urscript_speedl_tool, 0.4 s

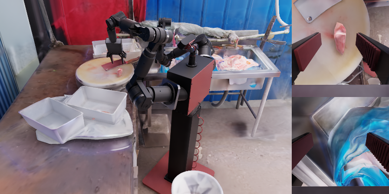R 118 1032 2078, 1 100 -2, 56 1 83, 86. L -190 784 1568, 3 88 47, 100 1 -8, 61. Camera 1002, 0 56 83, 100 0 0

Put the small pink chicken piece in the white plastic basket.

speedl(in_tool([0.000, 0.000, 0.000, 0.00, 0.00, 0.00]), a=5) # right
rq_move(0) # right
speedl(in_tool([-0.020, 0.008, 0.192, -0.04, -0.16, 0.06]), a=5) # left
rq_move(71) # left
